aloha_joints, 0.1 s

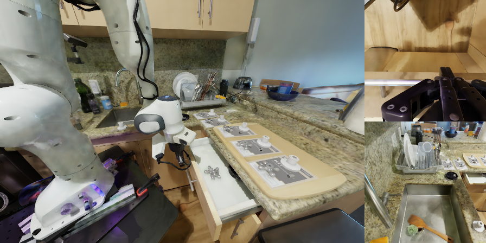R joints -24 15 2 -164 23 186 -11, 323 -172 91, 10 -8 -99, 58 82 0, 0. Camera 41 -440 534, 66 60 -46, 66 -75 -2
[-0.411, 0.263, 0.043, -2.862, 0.405, 3.253, -0.184, 0.00]

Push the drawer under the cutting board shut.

[-0.500, 0.397, 0.103, -2.745, 0.370, 3.391, -0.196, 0.00]
